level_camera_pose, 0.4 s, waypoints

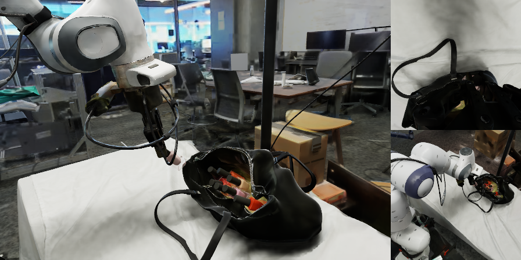R -89 240 594, 19 97 11, -8 -10 99, 17. Camera 421, -1 31 95, 100 4 0
R478560399519597511492490599017

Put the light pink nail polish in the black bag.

R501556385538592512471499596000
